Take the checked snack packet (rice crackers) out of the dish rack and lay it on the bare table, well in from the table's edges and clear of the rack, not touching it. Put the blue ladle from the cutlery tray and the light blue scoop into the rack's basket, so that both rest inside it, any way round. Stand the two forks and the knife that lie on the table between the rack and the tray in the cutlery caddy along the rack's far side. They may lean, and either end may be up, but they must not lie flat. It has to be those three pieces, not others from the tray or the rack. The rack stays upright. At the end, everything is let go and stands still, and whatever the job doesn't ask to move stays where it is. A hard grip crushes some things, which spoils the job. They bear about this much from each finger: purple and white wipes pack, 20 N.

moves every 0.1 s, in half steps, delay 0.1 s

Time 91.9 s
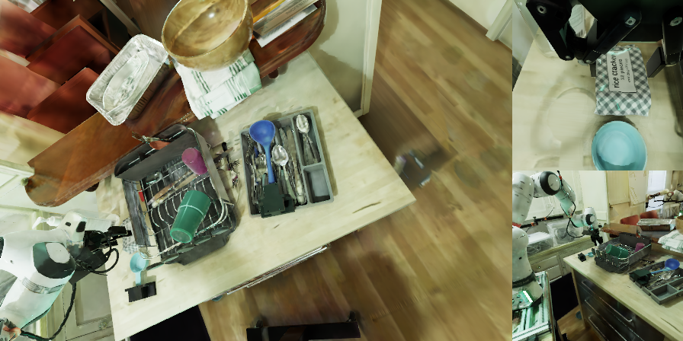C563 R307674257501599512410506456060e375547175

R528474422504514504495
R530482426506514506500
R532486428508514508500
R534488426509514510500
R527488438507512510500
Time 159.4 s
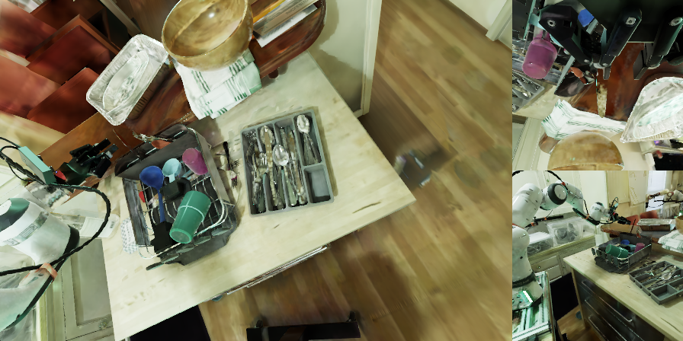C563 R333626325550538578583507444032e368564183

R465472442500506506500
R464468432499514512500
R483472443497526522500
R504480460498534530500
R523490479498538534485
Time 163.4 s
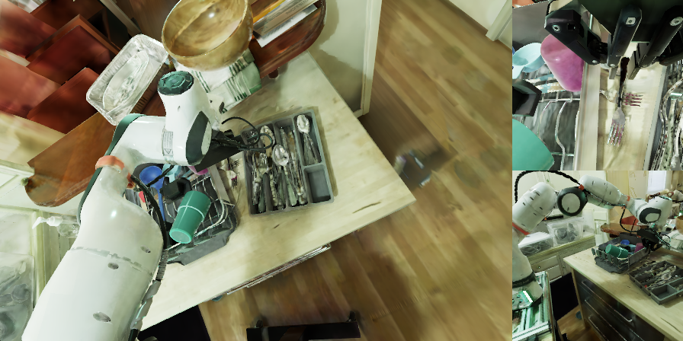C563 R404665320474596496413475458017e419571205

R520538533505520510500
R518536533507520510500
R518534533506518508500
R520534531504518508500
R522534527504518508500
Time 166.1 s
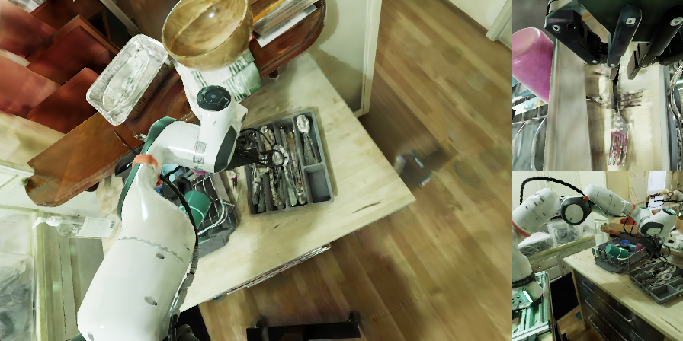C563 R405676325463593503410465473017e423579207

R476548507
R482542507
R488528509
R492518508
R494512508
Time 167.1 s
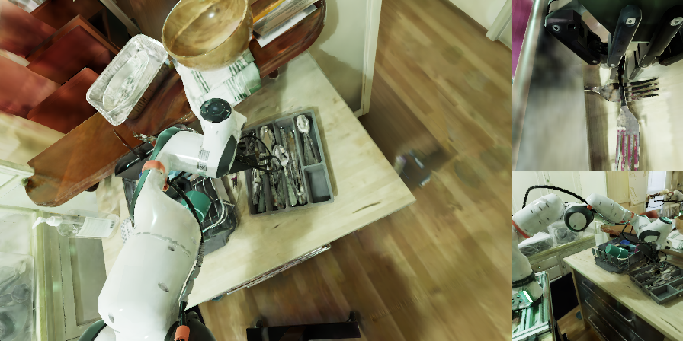C563 R401687325463593503410465473017e421586209

R494508504
R494508504
R494508504
R494508504
R494506502500498498488
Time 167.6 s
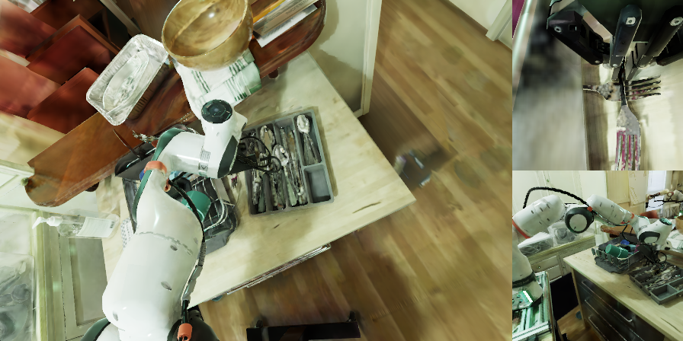C563 R400688325463593503410465473012e421588209

R494506502500498498488
R496506500500498498490
R496506498500498498491
R498506498500498498491
R498506498500498498491
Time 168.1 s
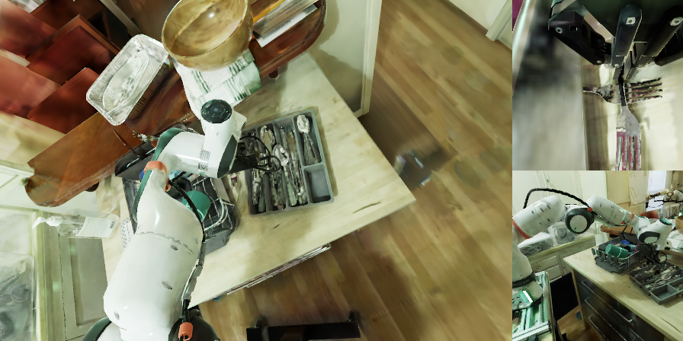C563 R400688326463593504410465473009e421589209

R498506496
R498506496
R498506496
R498506496
R500498496496498498491
R500490496492498496491
R500490496492500496491
R500490496494502498491
R500490496
R498490496
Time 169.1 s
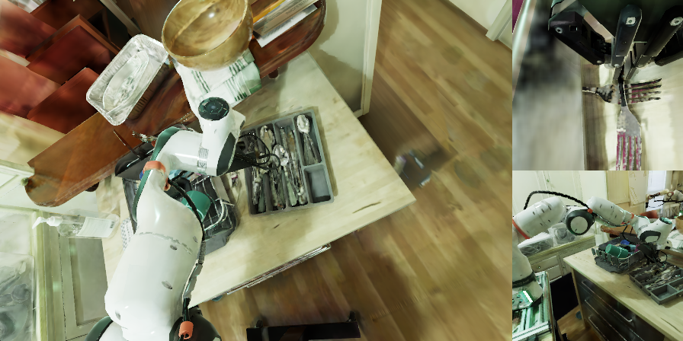C563 R400688326464593502410466472009e420590210

R498490496
R498490496
R498492496
R498492496
R498492498
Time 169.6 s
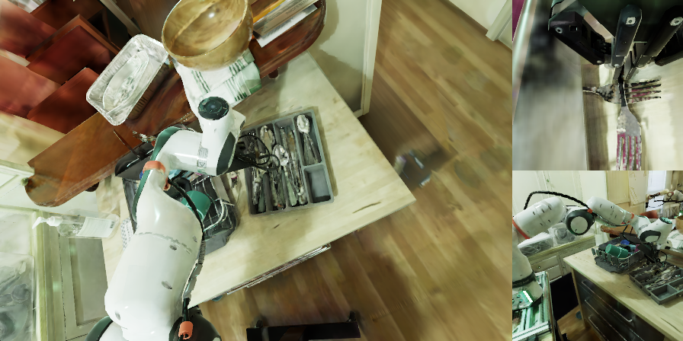C563 R400688326464593501410466473009e420590210

R498492498
R498492498
R498494500
R498494500
R498494500
R498496500
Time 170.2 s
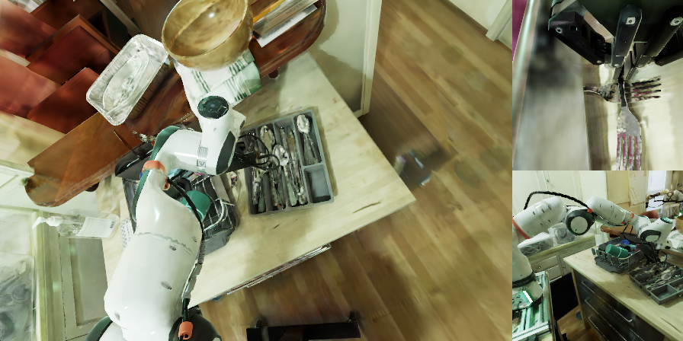C563 R400688325464593501410466474009e420590210

R498496500
R498496500
R498496500
R498496500
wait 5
R500492500
R500488502502498504491
R504480502
R506476502498498504491
R510472499
R514470499
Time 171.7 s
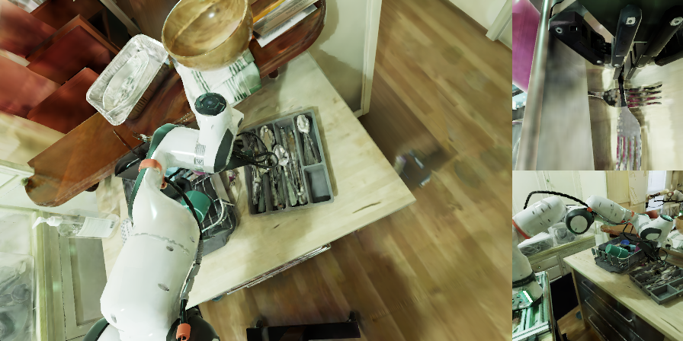C563 R400684326464593501410465473009e420589210

R518472499
R522472499498502500491
R524474497
R526474497
R528476498
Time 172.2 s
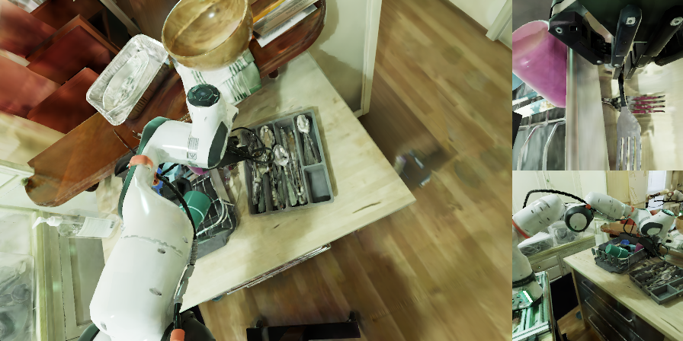C563 R398677326463593499411464471009e420587209

R528476496
R530486496
R530496494498506500491
R530506494498506500491
R530512494498506500491
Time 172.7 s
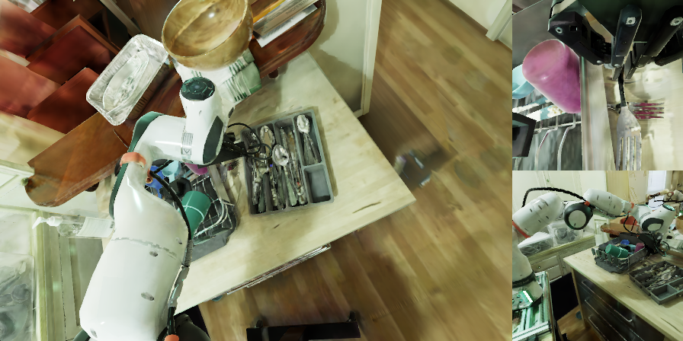C563 R398672326463593500411464471009e420584209

R528512492
R526512495
R524510495
R516504499
R506500502
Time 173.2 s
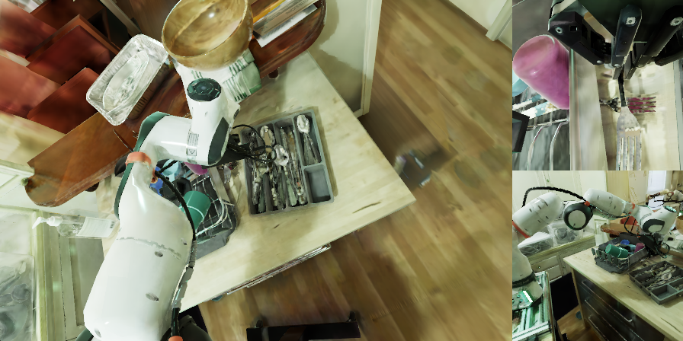C563 R401674325463593499411464474009e422584209

R498498504
R494498504
R494500504
R496502504
R496502502
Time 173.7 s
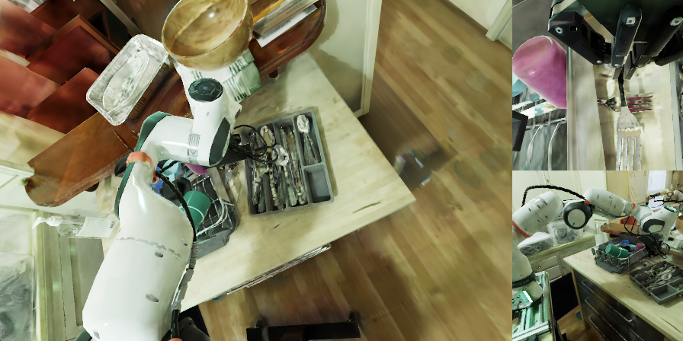C563 R402673325463593499411464474009e422583208

hold
hold
hold
hold
hold
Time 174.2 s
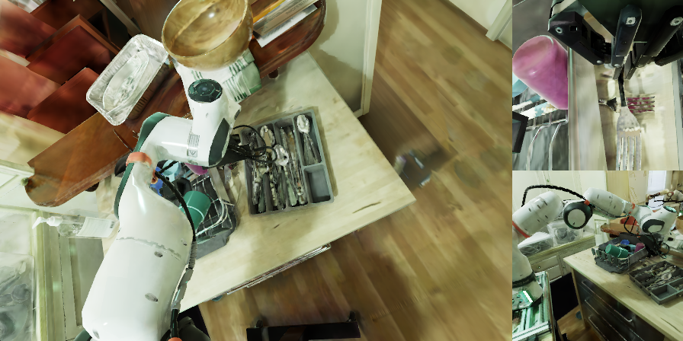C563 R401674326462593500411464474009e422583208

hold
R504464498501488490491
R506428494503474480491
R507400486504462470491
R509386475504456464491
R510390467504452462491
R512402461504452462491
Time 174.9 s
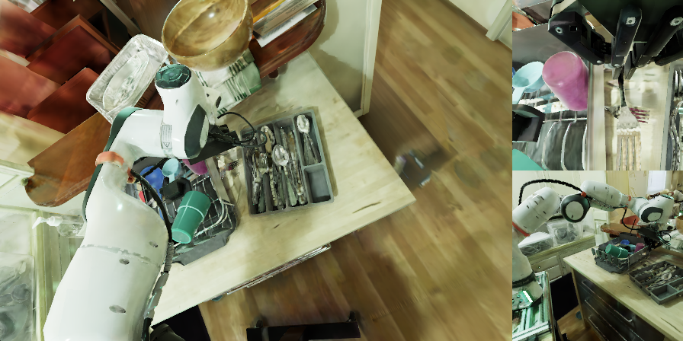C563 R400660326473596499412475459009e418576207

R509420453502452460491
R507430452502452460491
R501436450500452458491
R497440452500452458491
R493444454502452458491
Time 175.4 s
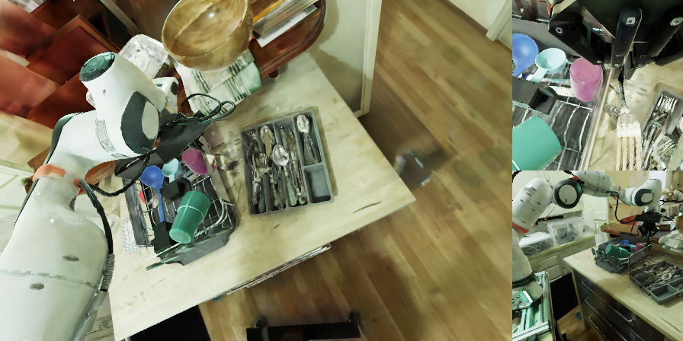C563 R398644321495600500423497436009e411563201

R490446459502452460491
R484450463502452460491
R480452471504452460491
R475458477506452460491
R471460484506452460491
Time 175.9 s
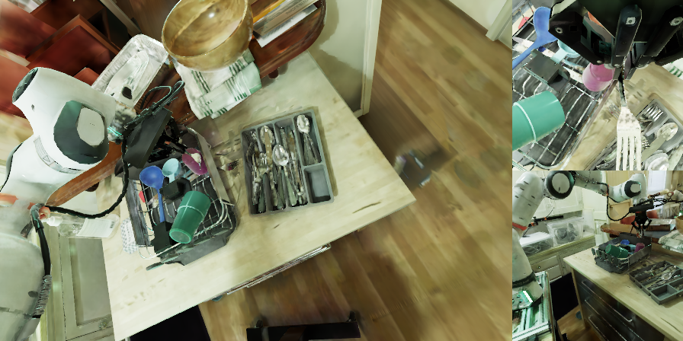C563 R392634315518598504445513417009e403553195

R465464486506452460491
R463464490506452460491
R458466496506450460491
R456468500506450460491
R452470503506452460491
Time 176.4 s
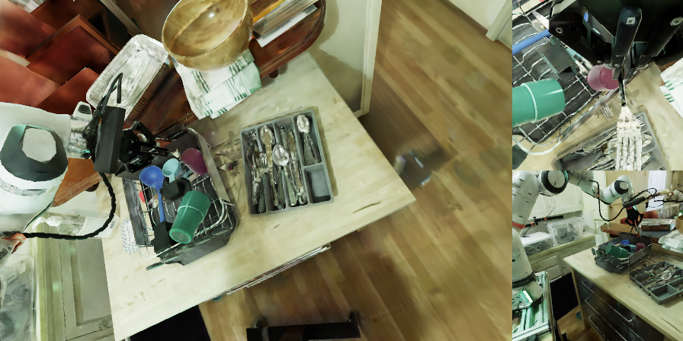C563 R382628312536592515475525407009e396548189

R450472507506452460491
R444472509506452462491
R443474513508452462491
R439474515508452462491
R437476518506452460491
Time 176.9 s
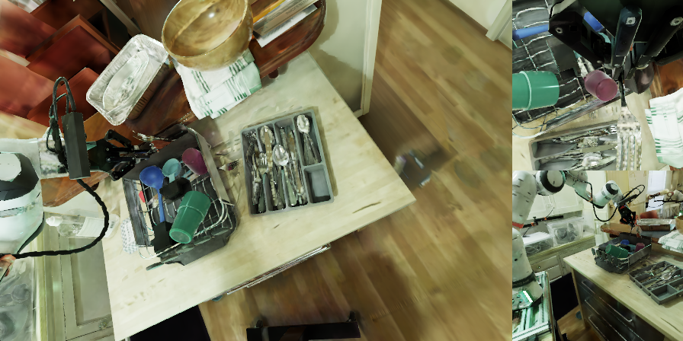C563 R369624311549582530508530405009e389547185

R433476520506452460491
R429478524506452460491
R427484528508452462491
R424488532508452462491
R422492534508452462491
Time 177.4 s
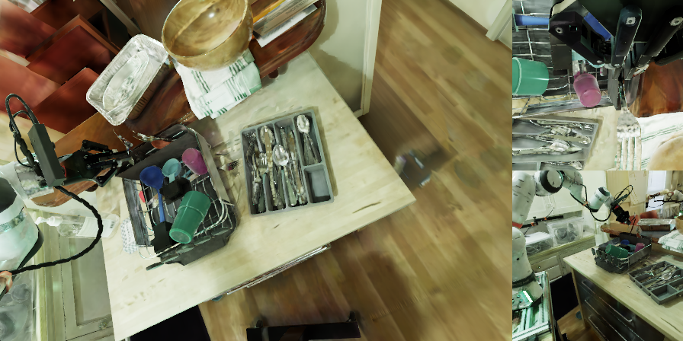C563 R355621311554569547541527413009e383547181

R420494536508452460491
R418496539508452460491
R416498541508452460491
R414500541508452462491
R418500541508454464491
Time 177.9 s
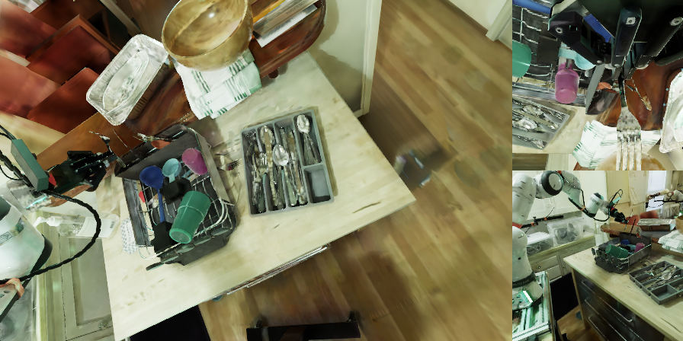C563 R341622314551557565569517430009e377550180

R438498537506466472491
R446498535507470474491
R450496537509472475491
R450494537509472477491
R454496535509476479491
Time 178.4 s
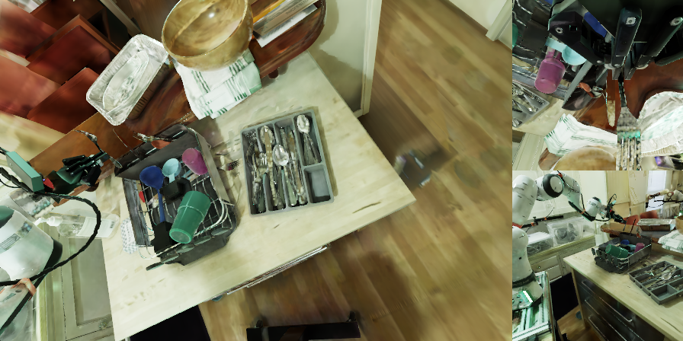C563 R331624316544549575584507446009e374553180

R460498530509478479491
R464498530509478481491
R467500528509478481491
R469502526507478482491
R471504524507480482491
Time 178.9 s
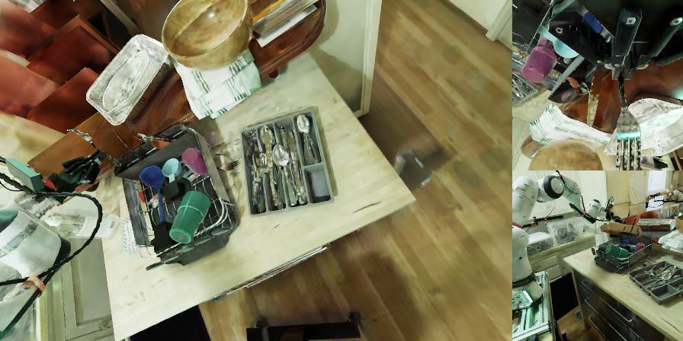C563 R326625318539544581590500457009e373554180

R475502519507482484491
R479498517507488488491
R481494517505492490491
R483492517506494492491
R483490517506494494491
